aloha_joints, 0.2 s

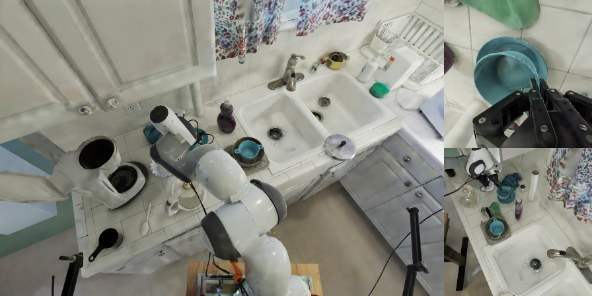R joints 20 26 14 -95 -24 130 9, 638 338 292, 29 -8 -95, -56 79 -24, 4. Camera 67 134 1205, 51 2 -86, 2 -100 -1
[0.342, 0.451, 0.238, -1.662, -0.423, 2.270, 0.163, 0.04]

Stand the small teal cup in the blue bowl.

[0.386, 0.513, 0.200, -1.609, -0.484, 2.244, 0.258, 0.00]
